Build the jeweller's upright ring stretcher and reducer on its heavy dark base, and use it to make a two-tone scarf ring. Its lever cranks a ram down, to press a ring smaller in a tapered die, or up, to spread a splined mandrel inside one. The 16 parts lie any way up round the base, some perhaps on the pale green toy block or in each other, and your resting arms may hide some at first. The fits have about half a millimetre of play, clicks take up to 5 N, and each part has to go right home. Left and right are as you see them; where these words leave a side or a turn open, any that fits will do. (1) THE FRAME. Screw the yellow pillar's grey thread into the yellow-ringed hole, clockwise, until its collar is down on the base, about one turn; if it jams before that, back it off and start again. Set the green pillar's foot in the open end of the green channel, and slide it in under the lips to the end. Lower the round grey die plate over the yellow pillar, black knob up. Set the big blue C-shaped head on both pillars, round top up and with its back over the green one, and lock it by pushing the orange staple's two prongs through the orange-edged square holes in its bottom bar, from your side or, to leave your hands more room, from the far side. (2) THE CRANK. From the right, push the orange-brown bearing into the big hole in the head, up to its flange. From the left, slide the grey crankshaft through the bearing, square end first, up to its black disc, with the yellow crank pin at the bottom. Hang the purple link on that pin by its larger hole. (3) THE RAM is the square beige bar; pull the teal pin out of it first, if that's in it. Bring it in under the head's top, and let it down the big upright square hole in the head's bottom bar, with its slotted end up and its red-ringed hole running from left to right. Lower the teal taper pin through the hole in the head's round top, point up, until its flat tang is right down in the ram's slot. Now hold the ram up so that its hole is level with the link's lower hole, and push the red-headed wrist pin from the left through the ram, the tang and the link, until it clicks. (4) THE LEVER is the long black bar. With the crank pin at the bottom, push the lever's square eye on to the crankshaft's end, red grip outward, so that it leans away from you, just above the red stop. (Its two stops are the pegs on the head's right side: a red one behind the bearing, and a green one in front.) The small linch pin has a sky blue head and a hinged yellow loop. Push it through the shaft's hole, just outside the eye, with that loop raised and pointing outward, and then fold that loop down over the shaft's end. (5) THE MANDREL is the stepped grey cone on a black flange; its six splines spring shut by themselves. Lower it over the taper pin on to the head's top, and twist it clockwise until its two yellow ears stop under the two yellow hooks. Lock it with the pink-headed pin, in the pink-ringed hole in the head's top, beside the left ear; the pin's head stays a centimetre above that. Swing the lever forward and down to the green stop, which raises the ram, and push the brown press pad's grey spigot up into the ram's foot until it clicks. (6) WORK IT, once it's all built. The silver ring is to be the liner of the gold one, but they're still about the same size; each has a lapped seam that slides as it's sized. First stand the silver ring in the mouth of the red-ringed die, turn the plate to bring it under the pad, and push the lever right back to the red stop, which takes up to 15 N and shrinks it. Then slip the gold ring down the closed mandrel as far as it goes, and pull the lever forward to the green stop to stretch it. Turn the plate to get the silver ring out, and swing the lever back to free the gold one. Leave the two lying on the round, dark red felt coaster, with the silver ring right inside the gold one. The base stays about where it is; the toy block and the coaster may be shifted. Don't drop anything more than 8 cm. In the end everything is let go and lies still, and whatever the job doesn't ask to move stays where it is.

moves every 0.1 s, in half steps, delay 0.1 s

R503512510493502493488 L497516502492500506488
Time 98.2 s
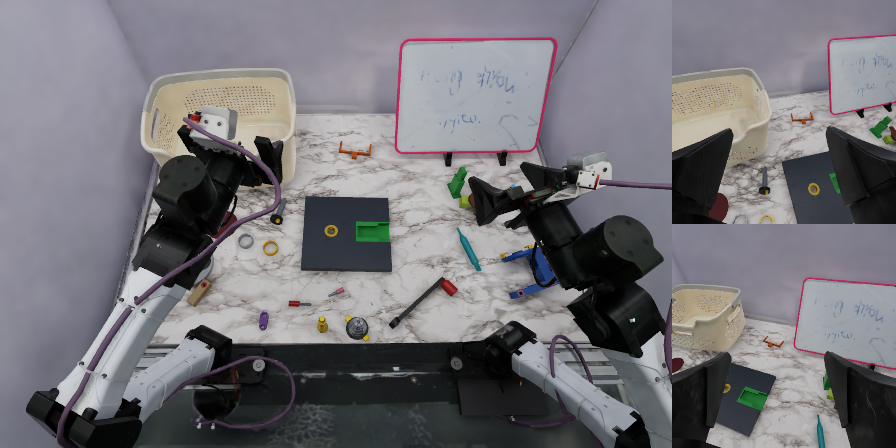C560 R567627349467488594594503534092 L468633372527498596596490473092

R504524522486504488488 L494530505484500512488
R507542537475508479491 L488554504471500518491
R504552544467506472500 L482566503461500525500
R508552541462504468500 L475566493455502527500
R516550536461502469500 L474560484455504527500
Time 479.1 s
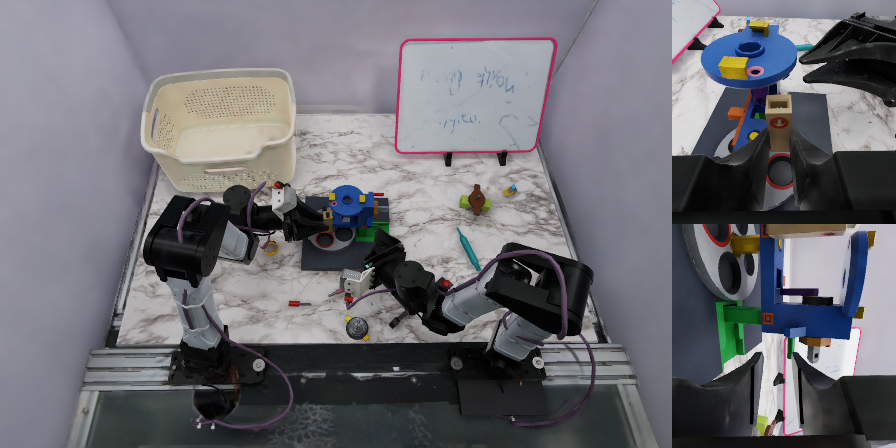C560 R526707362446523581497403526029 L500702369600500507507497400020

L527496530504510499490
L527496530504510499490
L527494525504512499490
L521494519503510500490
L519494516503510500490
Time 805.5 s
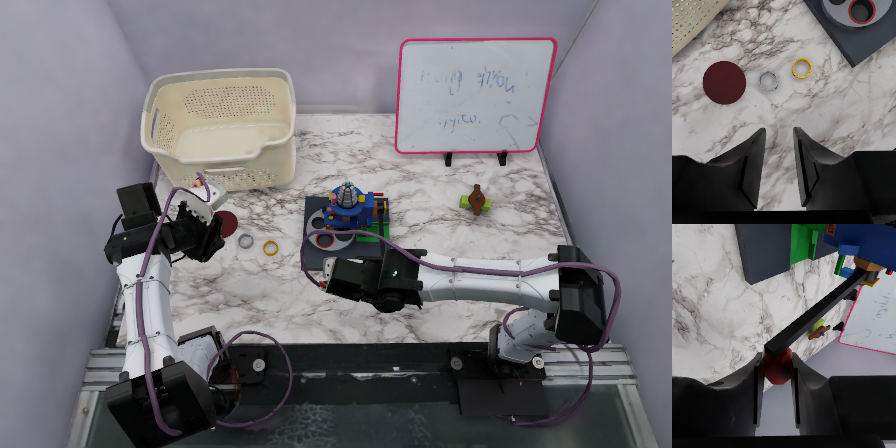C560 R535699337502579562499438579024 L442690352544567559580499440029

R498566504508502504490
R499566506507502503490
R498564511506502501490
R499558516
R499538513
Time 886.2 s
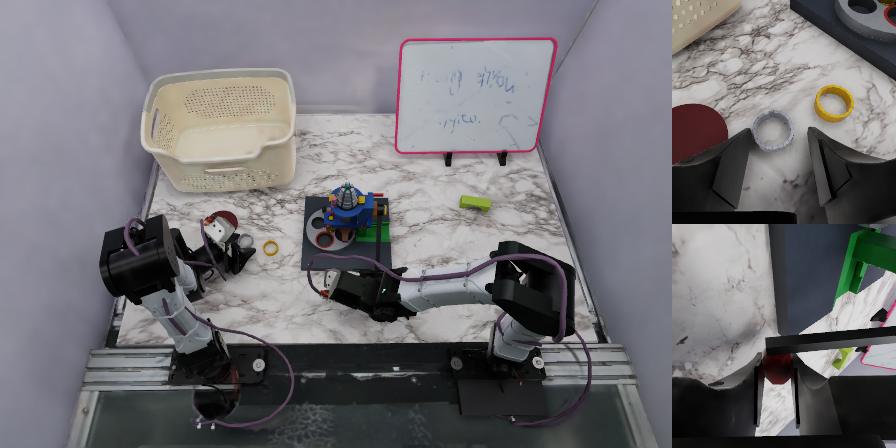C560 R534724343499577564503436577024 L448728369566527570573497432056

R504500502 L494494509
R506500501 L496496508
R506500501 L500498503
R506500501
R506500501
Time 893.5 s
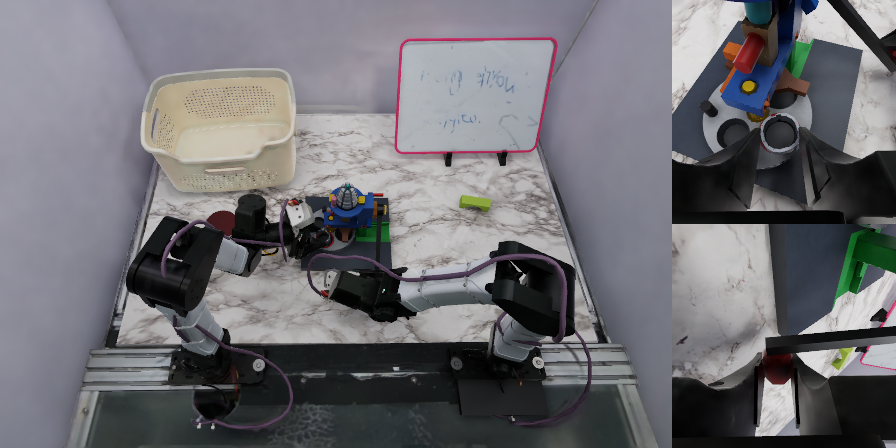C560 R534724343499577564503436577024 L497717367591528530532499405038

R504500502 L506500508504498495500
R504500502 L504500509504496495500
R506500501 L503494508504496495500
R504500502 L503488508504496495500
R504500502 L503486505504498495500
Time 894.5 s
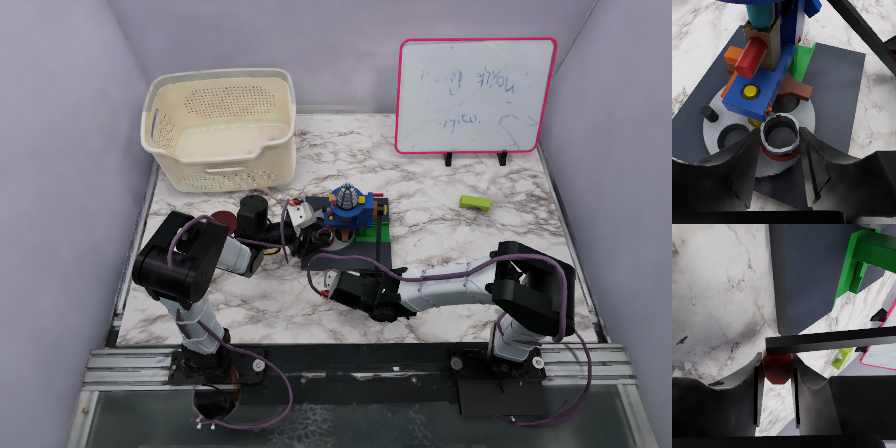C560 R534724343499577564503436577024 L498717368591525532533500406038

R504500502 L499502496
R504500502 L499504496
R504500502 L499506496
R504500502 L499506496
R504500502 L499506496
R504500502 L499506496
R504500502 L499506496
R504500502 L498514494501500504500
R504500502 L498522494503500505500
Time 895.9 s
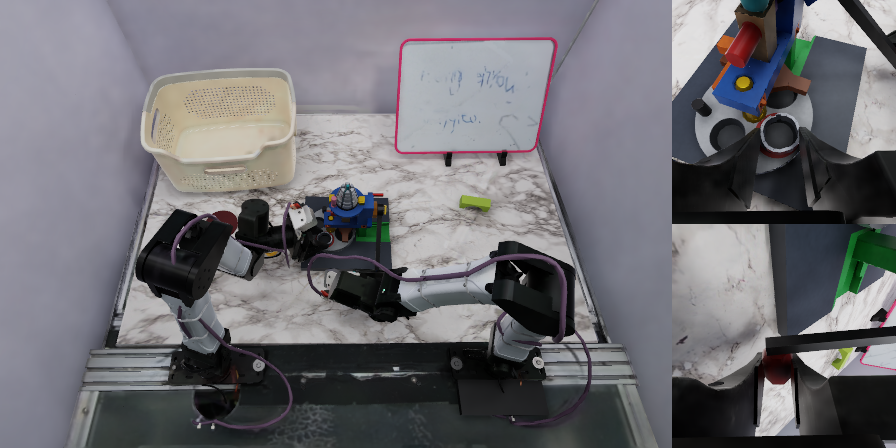C560 R534724343499577564503436577024 L498720367591527532534499406038

R504500502 L497504510506500501500
R504500502 L495504506
R504500502 L494506505
R504500502 L497506500
R504500502 L501506494
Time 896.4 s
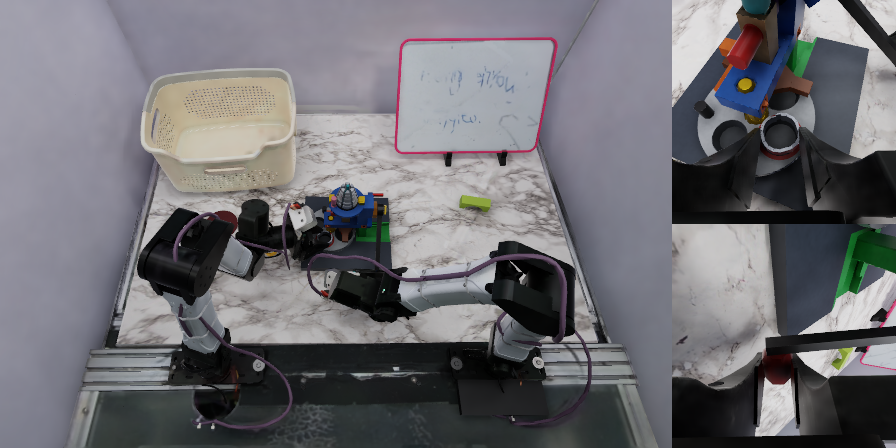C560 R534724343499577564503436577024 L498720368591526533534500406038

R504500502 L501508494
R504500502 L501508494
R504500502 L500508497
R504500502 L502508499
R504500502 L500508503
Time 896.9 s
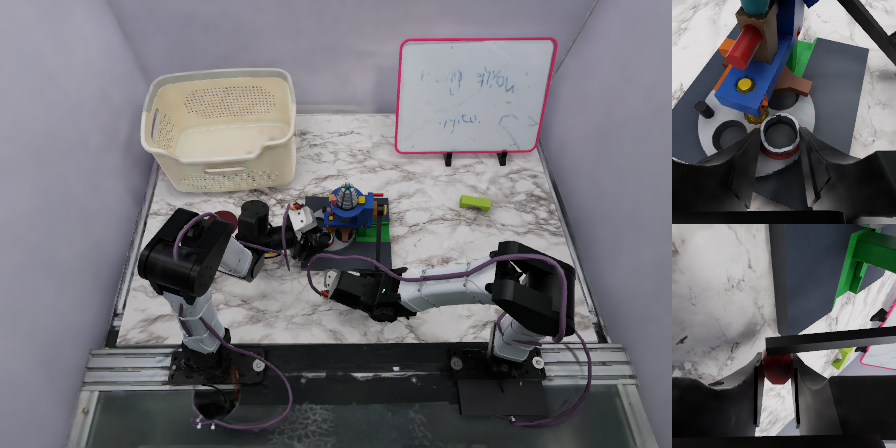C560 R534724343499577564503436577024 L498720367591525533534501406038

R504500502 L496508505
R504500502 L494510505
R504500502 L494510502
R504500502 L496510501
R504500502 L497510500
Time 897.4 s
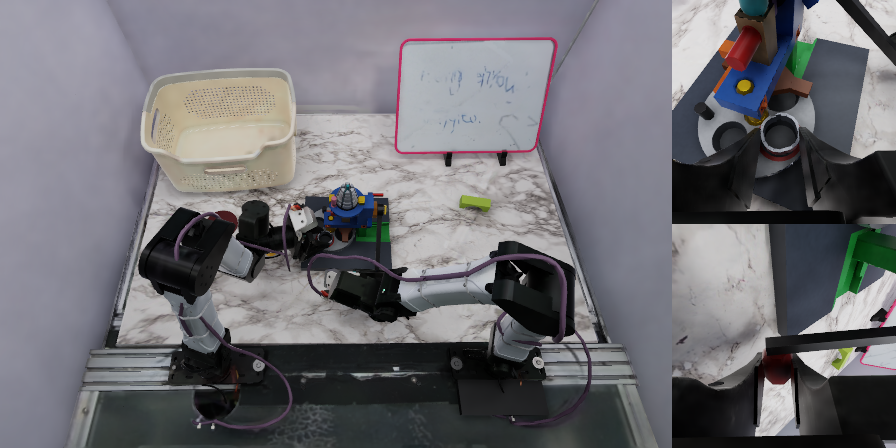C560 R534724343499577564503436577024 L498720368591525533534501406038

R504500502 L497510500
R504500502 L497510500
R504500502 L497510500
R504500502 L497510500
R504500502 L497510500
R504500502 L497510500
R504500502 L497510500
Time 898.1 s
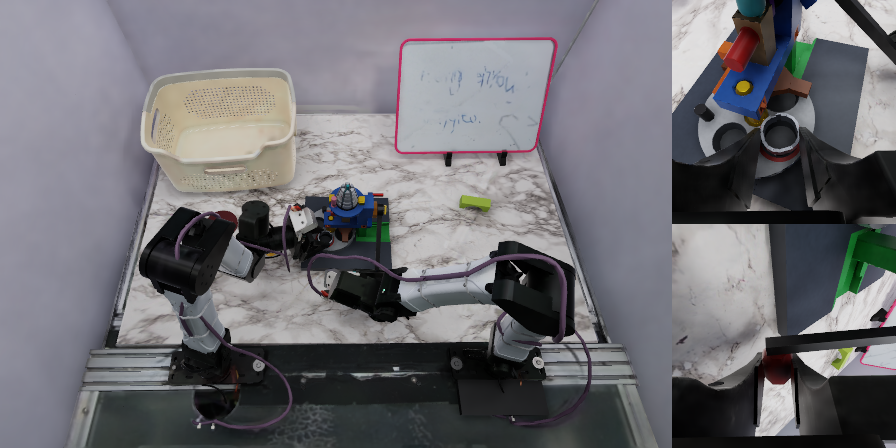C560 R534724343499577564503436577024 L498720368591525532533503406038

R504500502 L496510501
R504500502 L496510501
R504500502 L496508501
R504500502 L496508501
R504500502 L496508501
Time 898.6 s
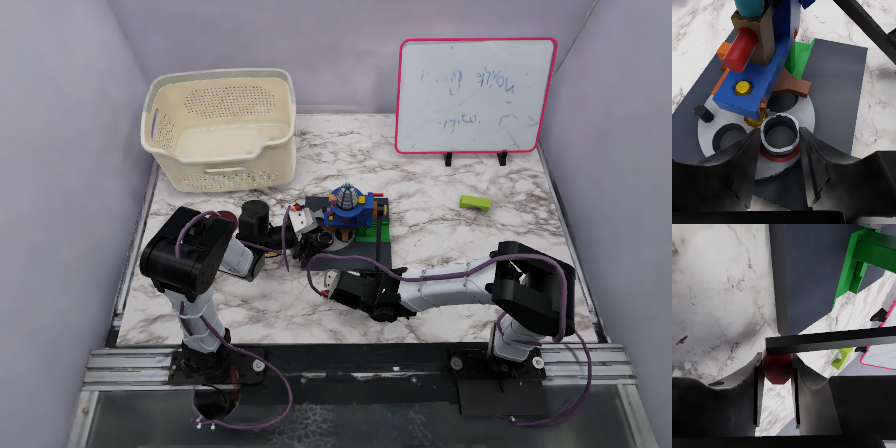C560 R534724343499577564503436577024 L498720368592524531532503405038

R504500502 L497506500
R504500502 L497506500
R504500502 L497506500
R504500502 L497506500
R504500502 L497506500
R504500502 L497506500
R504500502 L497506500
R504500502 L497506500
R504500502 L497504500
R504500502 L497504500
R504500502 L497504500
R504500502 L497500500498500504500
R504500502 L494496499496500505500
R504500502 L494496499496500505500
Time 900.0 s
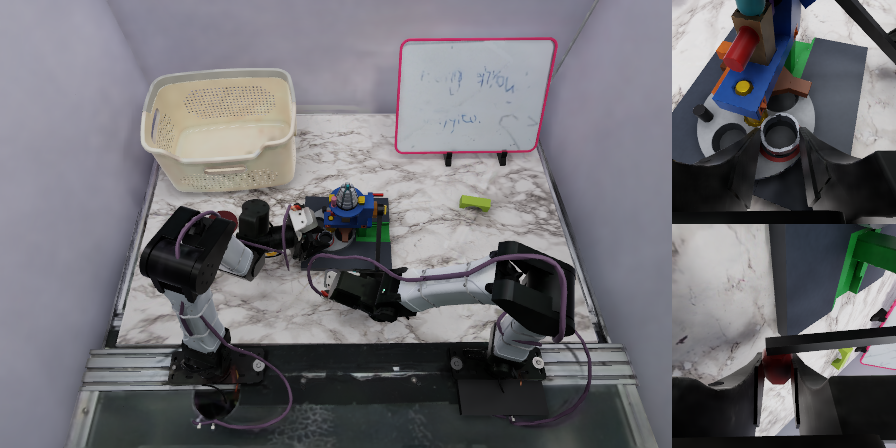C560 R534724343499577564503436577024 L498720368592526531532502405039

R504500502 L494496499
R504500502 L497498500
R504500502 L497500500
R504500502 L496502498
R504500502 L493502497
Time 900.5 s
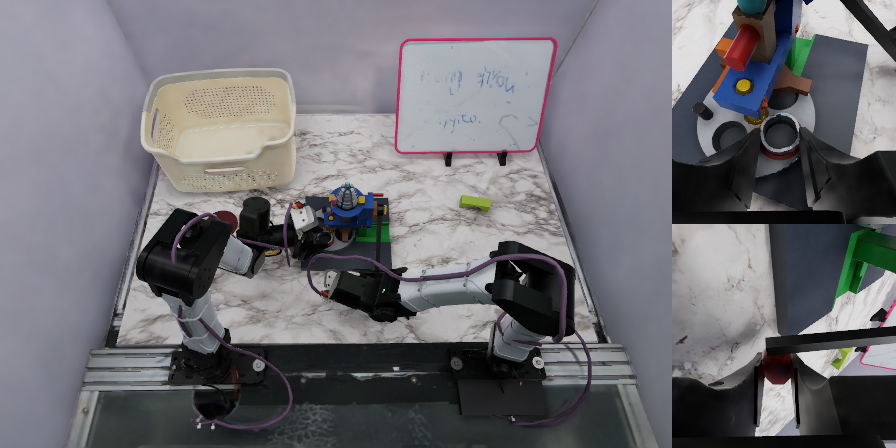C560 R534724343499577564503436577024 L498720368591528531532501405039

R504500502 L497502495
R504500502 L501502492
R504500502 L503504493
R504500502 L505504494
R504500502 L505504497
R504500502 L505504497
R504500502 L501504502
R504500502 L498504504
R504500502 L497504502
R504500502 L494504502
R504500502 L494504499
R504500502 L494504499
R504500502 L498504497
R504500502 L503504493
R504500502 L504504492
R504500502 L505504494
R504500502 L504504495
R504500502 L505504497
R504500502 L502504499
R504500502 L499506498
R504500502 L499504498
R504500502 L499504498
R504500502 L499504498
R504500502 L499504498
R504500502 L499504498
R504500502 L499504498
R504500502 L499504498
R504500502 L499504498
R504500502 L499504498
R504500502 L499504498
R504500502 L499504498
R504500502
R504500502
R504500502 L499504498502500499518
R504500502 L499504498502500499518
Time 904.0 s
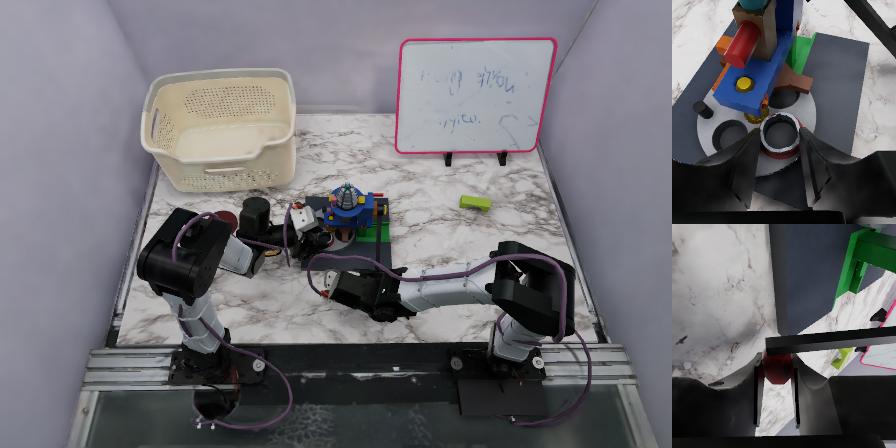C560 R534724343499577564503436577024 L498721368591528531532502405042

R504500502 L500504497502500499514
R504500502 L505504487
R504500502 L505504487496506498500
R504500502 L507504485496506498500
R504500502 L507506485496506498500
R504500502 L507504485496506498500
R504500502 L507504485496506498500
R504500502 L507504485496506498500
R504500502 L507504485496506498500
R504500502 L507504485496506498500
R504500502 L507504485496506498500
R504500502 L507504485496506498500
R504500502 L507504485496506498500
R504500502 L507504485496506498500
R504500502 L507504485496506498500
R504500502 L507504485496506498500
R504500502 L507504485496506498500
R504500502 L507504485496506498500
R504500502 L507500485497506500500
R504500502 L508496487497506500500
R504500502 L506494488
R504500502 L507490490499504498500
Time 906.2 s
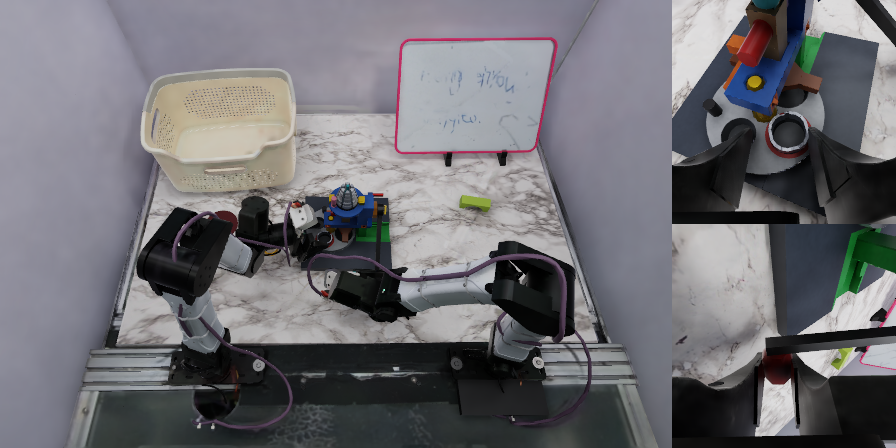C560 R534724343499577564503436577024 L497721370590528533534502406055

R504500502 L504486492
R504500502 L502482496502502499500
R504500502 L500478497
R504500502 L503474500504502499500
R504500502 L503474500506502498500
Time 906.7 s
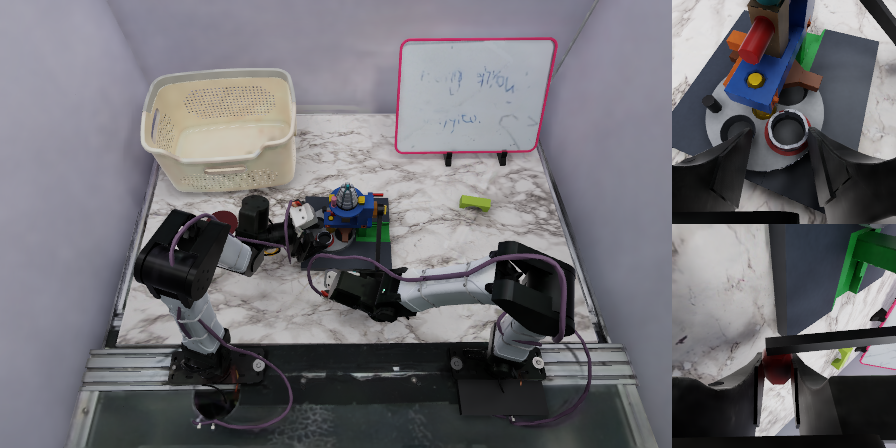C560 R534724343499577564503436577024 L496721369589531534535500406055

R504500502 L504474502508502497500
R504500502 L507472503509504496500
R504500502 L508472504511504495500
R504500502 L508472504511504495500
R504500502 L508472504511504495500
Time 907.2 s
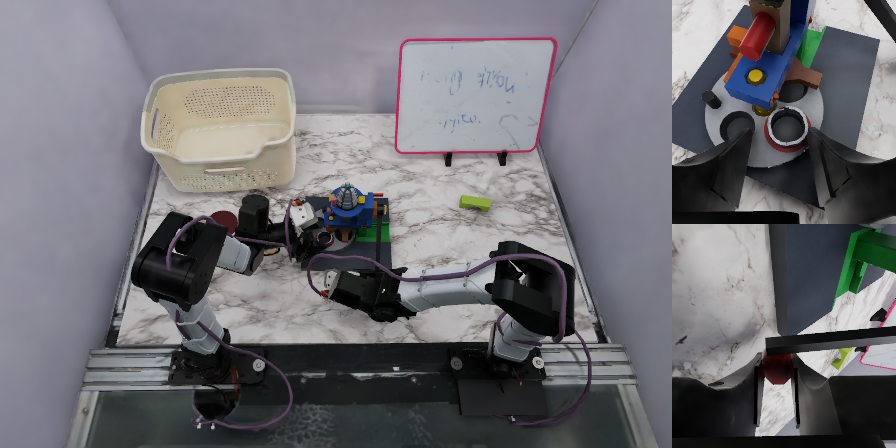C560 R534724343499577564503436577024 L496721369588532534536500407055

R504500502 L508472504511504495500
R504500502 L508474504511504495500
R504500502 L508476504510504493500
R504500502 L508476504510504493500
R504500502 L508476504510504493500
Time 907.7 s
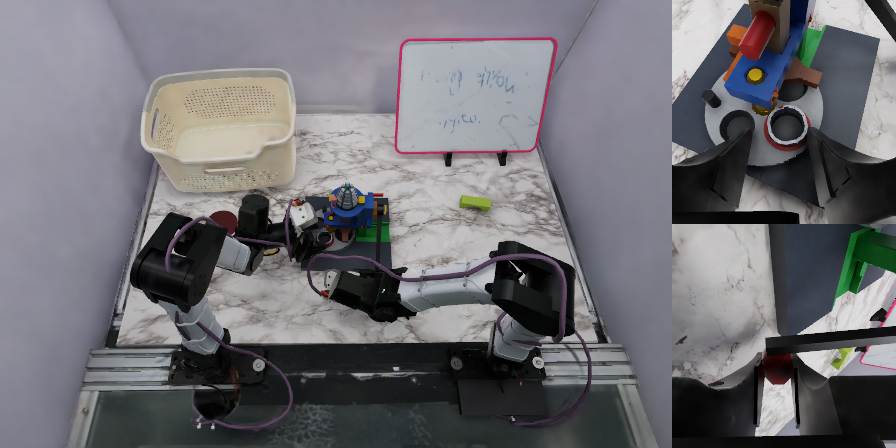C560 R534724343499577564503436577024 L496721369588533534536500407055

R504500502 L508476504510504493500
R504500502 L508478504508504494500
R504500502 L506486501505504497500
R504500502 L503492500
R504500502
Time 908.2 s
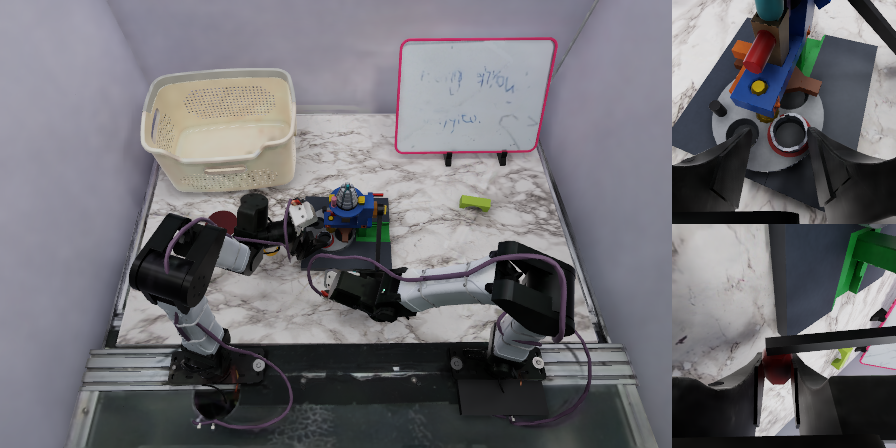C560 R534724343499577564503436577024 L497718369590529534535503406055

R504500502
R504500502
R504500502
R504500502
R504500502 L484498494
R504500502 L467494489499500498500
R504500502 L453492482
R504500502 L449500470497502500500
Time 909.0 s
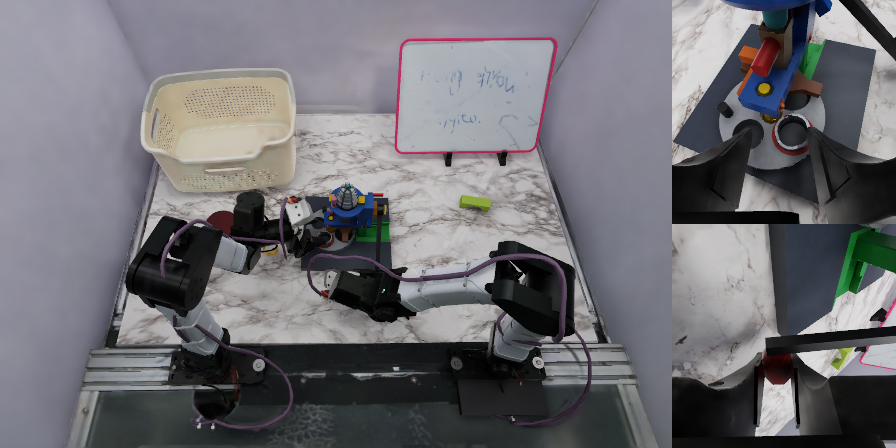C560 R534724343499577564503436577024 L493714371590526536536505407055

R504500502 L457510467494506502500
R504500502 L465516468491508504500
R504500502 L469516473489506505500
R504500502 L469516478489506505500
R504500502 L486512491491508504500
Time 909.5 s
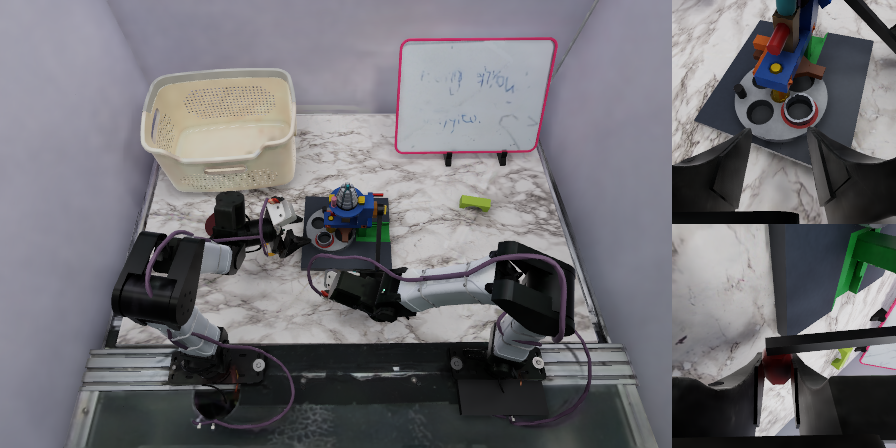C560 R534724343499577564503436577024 L485713368590526535535506407055

R504500502 L502512503491508504500
R504500502 L516510518491510504500
R504500502 L519510526491508504500
R504500502 L519518526487508507500
R504500502 L521520522487508507500
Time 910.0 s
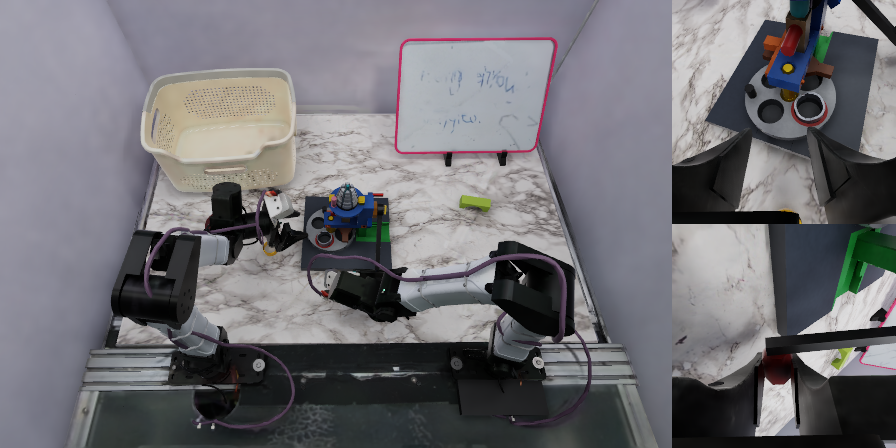C560 R534724343499577564503436577024 L485711373590528533533505406055

R504500502 L521520522487508507500
R504500502 L519520523487506507500
R504500502 L519522523487506507500
R504500502 L522524524487506509500
R504500502 L523524525489504508500
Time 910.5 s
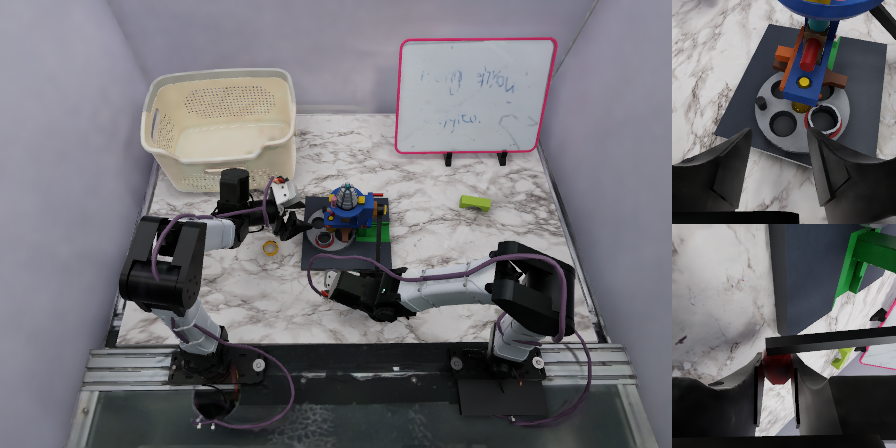C560 R534724343499577564503436577024 L489711379591530529529504404055

R504500502 L523526525487504509500
R504500502 L519528523487502509500
R504500502 L516528523488502511500
R504500502 L514528517490502510500
R504500502 L510530510491500509500
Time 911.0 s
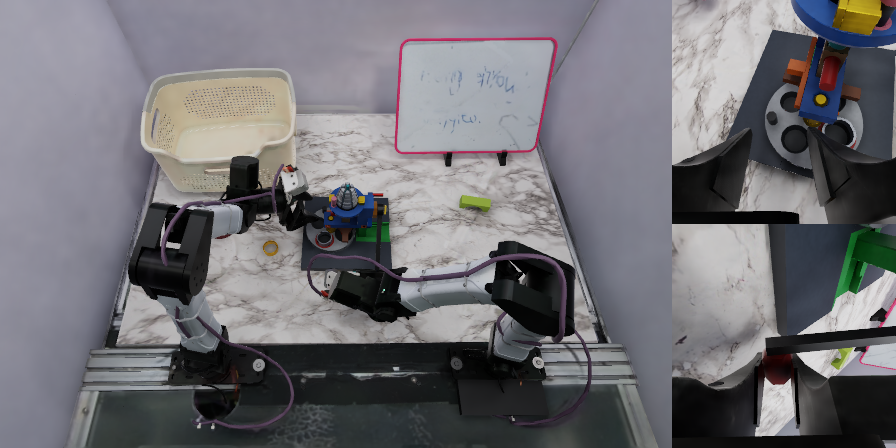C560 R534724343499577564503436577024 L492710384591532525526502403055

R504500502 L509530509491500509500
R504500502 L510530510491500509500
R504500502 L512526516491500509500
R504500502 L513524518491500509500
L508526511491500509500
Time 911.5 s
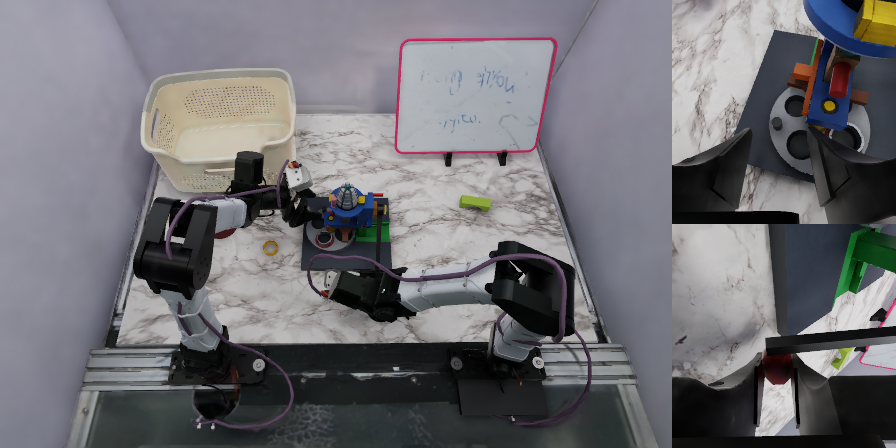C560 R534724343499577564503436577024 L494711386591534524525502403055

R504500502 L506526505493500507500
R504500502 L504528499492500506500
R504500502 L503528500492498506500
R504500502 L504526499492498506500
R504500502 L503526500492498506500
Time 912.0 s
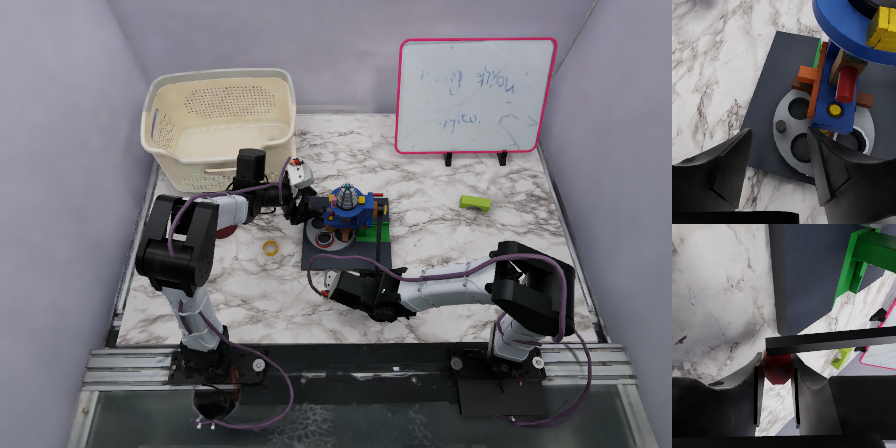C560 R534724343499577564503436577024 L494712387591535524525501403055

R504500502 L503522500494500505500
R504500502 L500514500
L498504501
hold
R504500502
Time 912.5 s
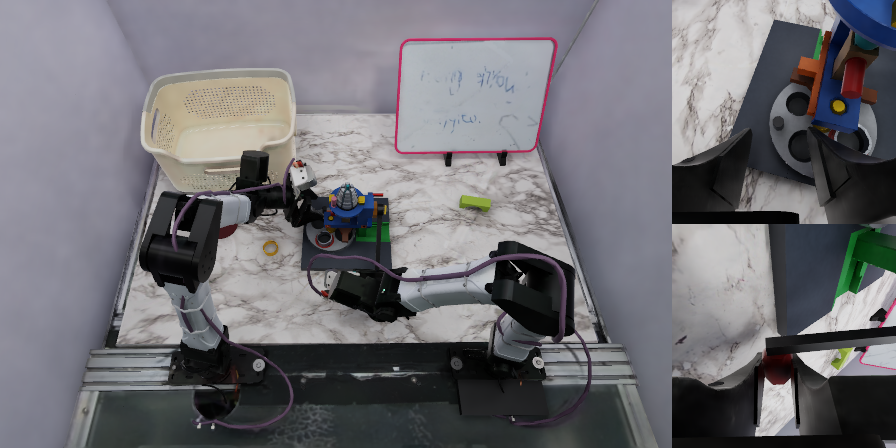C560 R534724343499577564503436577024 L494715387590538523525498403056

R504500502 L501496502
L501496502
R504500502
R504500502
R504500502
L500498500500500500495
R504500502 L500498500500500500495
R504500502 L500498500500500500495
R504500502 L500498500500500500495
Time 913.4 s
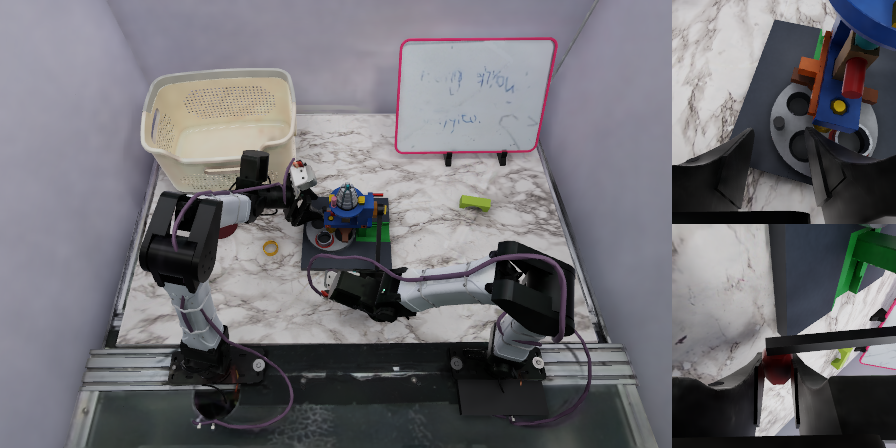C560 R534724343499577564503436577024 L494715387590538523525499403051

R504500502 L500498500500500500495
L500498500500500500495
L500498500500500500495
L500500500500500500495
L502500499500500500495
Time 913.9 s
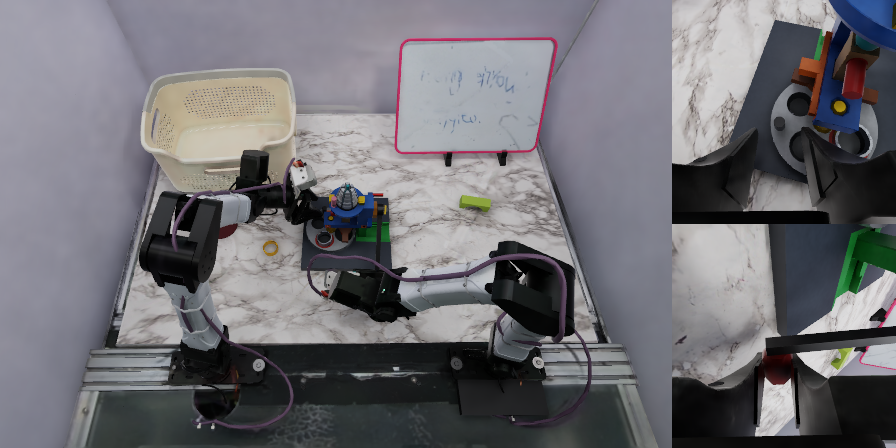C560 R534724343500577564503436577024 L494715387590538523525498403042

L502500499500500500495
L500500500500500500495
R504500502 L500500500500500500495
L500500500500500500495
L500500500500500500495
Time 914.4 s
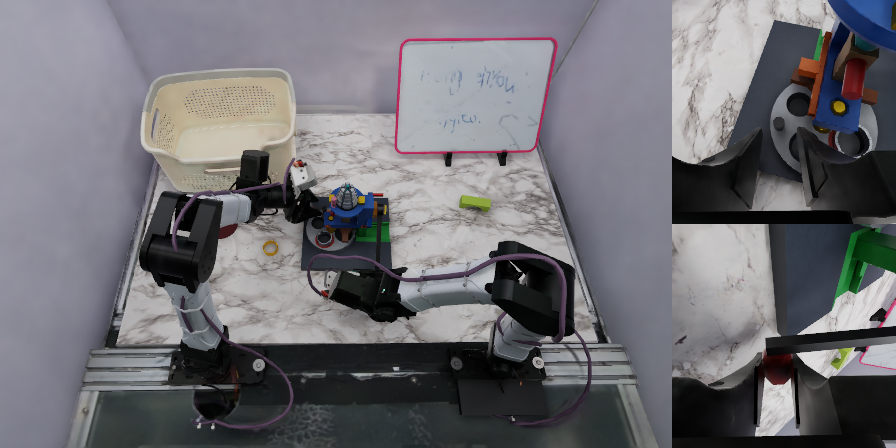C560 R534724343500577564503436577024 L495715387590538523525498403034

hold
hold
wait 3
L507506503
L512514503
L513514505
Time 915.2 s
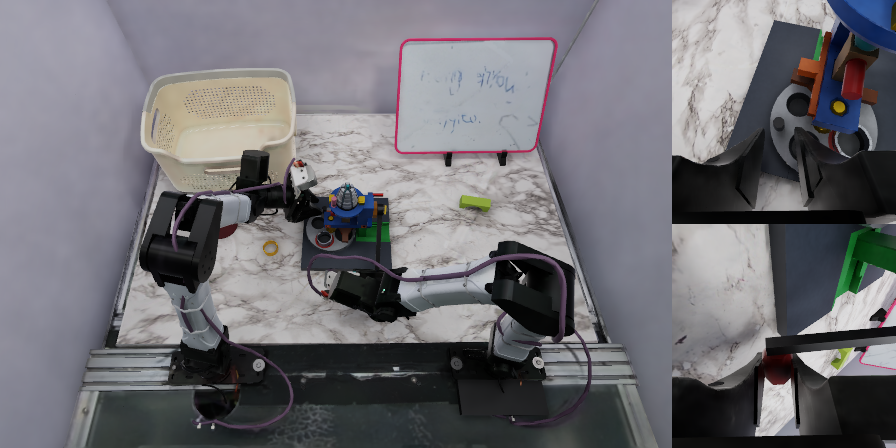C560 R534724343500577564503436577024 L495715387590538522525499403031

L515518507
L513520511
L514518512
L511516512
L508516511
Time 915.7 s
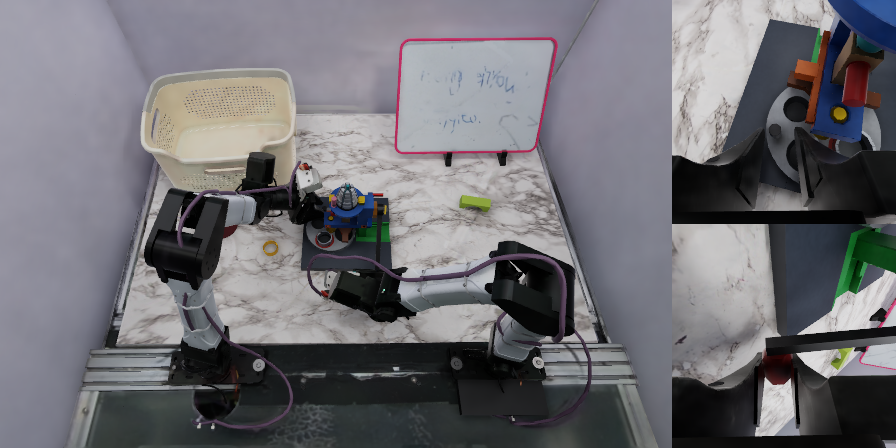C560 R534724343500577564503436577024 L498718387590538521524499403031

L504518509
L501516509
L502514506
L501510504
L501510504
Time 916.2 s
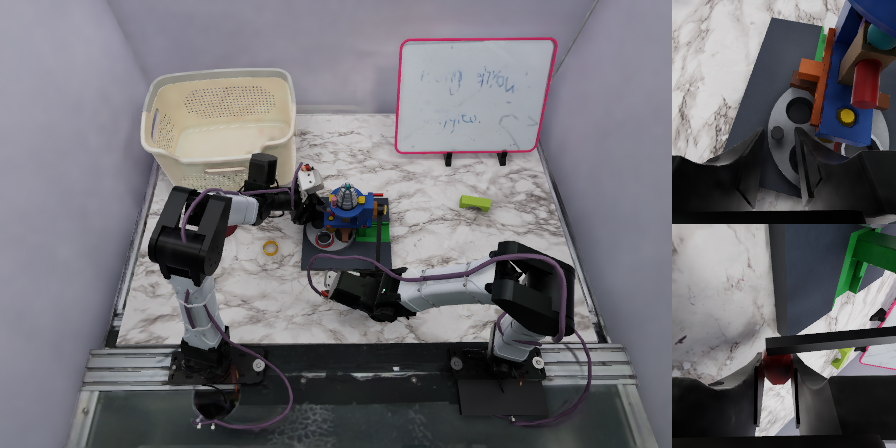C560 R534724343500577564502436577024 L498719388590538522524500403031

L501510502
L501512502
L501510502
L500508500
L499504498
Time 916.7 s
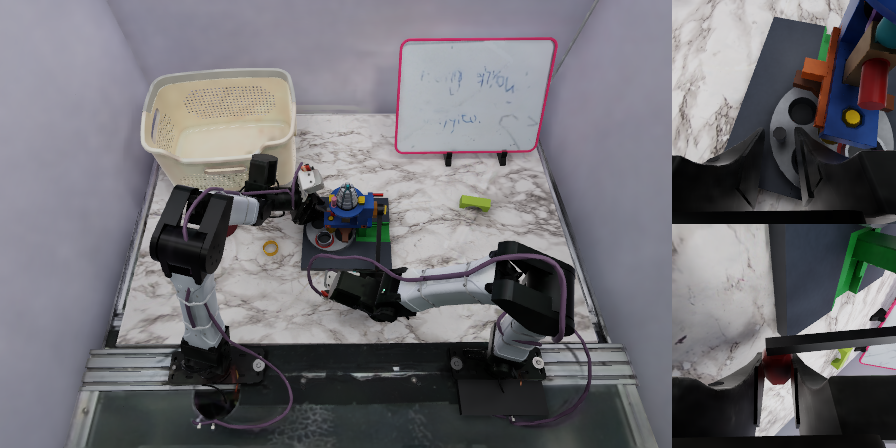C560 R534724343500577564502436577024 L498720388590538523525499403031

hold
L499502496
L499502496
L499504496
L499504496
L499504496
L499504496
L499504496
L499504496
L499502496501498502495
L499502498501498502495
L500498500501500502495
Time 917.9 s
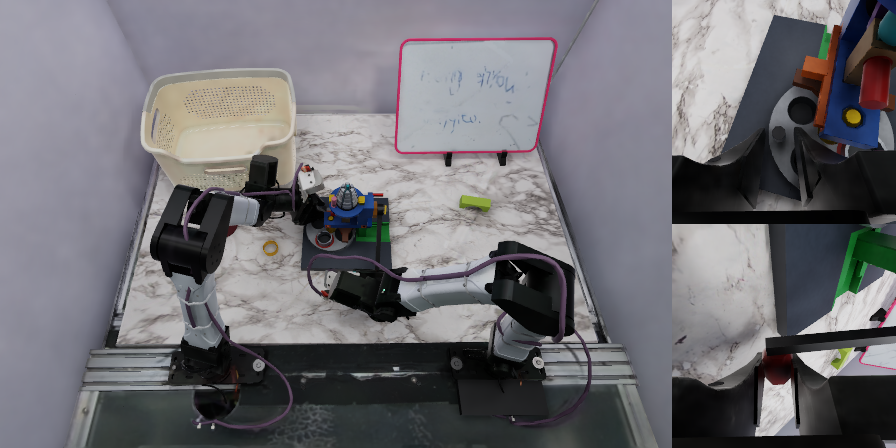C560 R534724343500577564502436577024 L498721387590538523525499403027

L500494503502500499495
L499492506502500499495
L501492504502500499495
L501492504502500499495
L502492503502500499495
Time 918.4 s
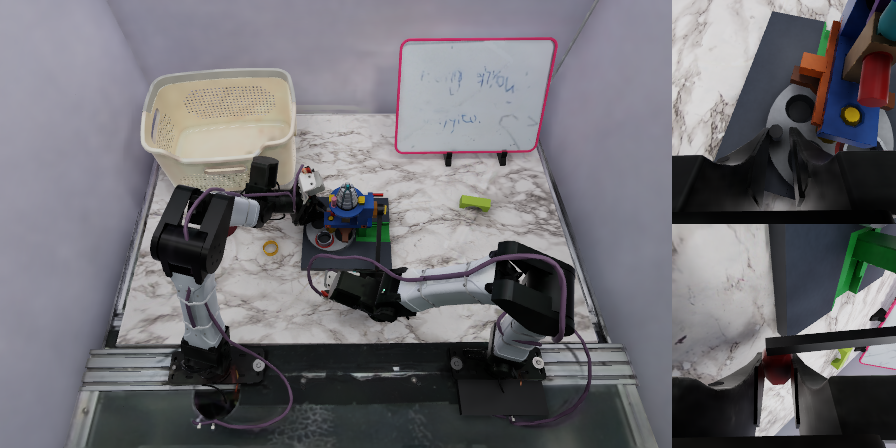C560 R534724343500577564502436577024 L498721387589538523526499403020

L500492503502500499495
L501492502502500499495
L503492500502502499495
L503494498
L503492498
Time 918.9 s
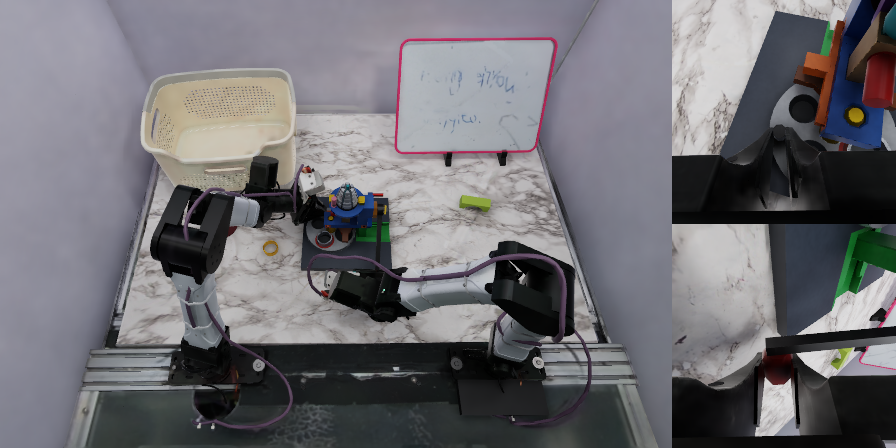C560 R534724343500577564502436577024 L498721388589539524527500404013

L503494498
L503494498
L502494499
L502494499
L503494498
L503494498
L503494498
L502494499
L503494498
L503496498
L502496496
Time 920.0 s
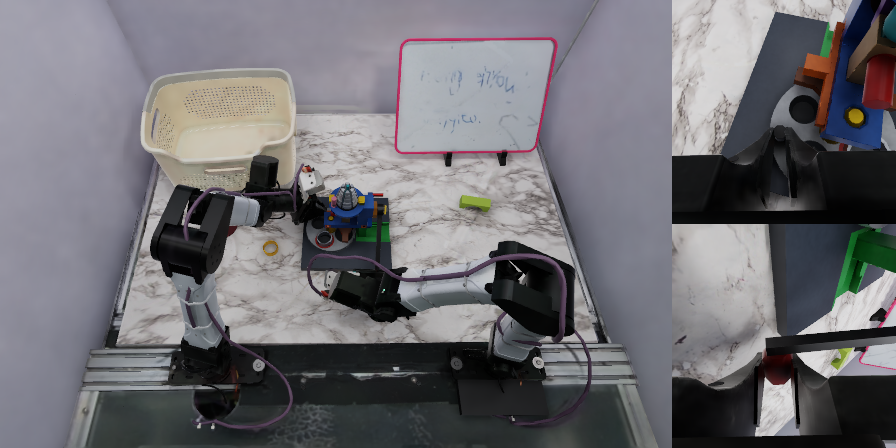C560 R534724343500577564502436577024 L498720388589538524526499403012

L500496497
L500496497
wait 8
L489502495498500504500
L478502494497498507500
L471502487496498508500
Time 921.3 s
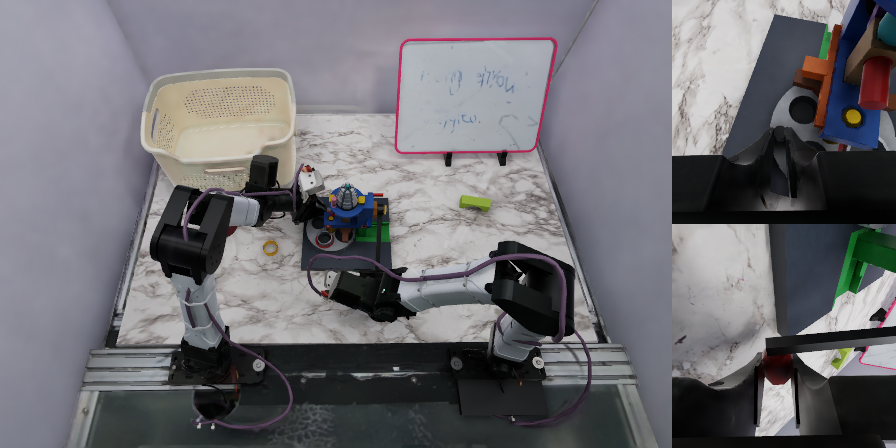C560 R534724343500577564502436577024 L498720388589538523525501403012

L469506481493498510500
L469514478492498513500
L473522475491496514500
L475528476491496514500
L477530475491496514500
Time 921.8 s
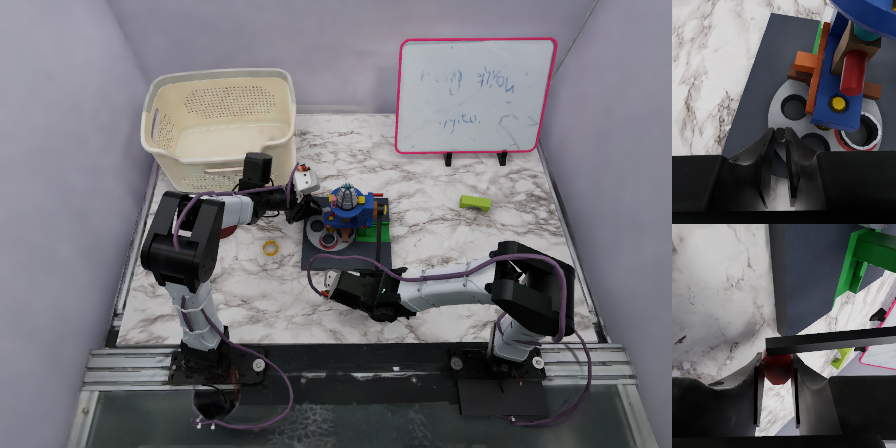C560 R534724343500577564502436577024 L495716386589541522524502403012

L476532473491494514500
L475536471489494515500
L477536472488494514500
L481538477488494514500
L483540480487492512500
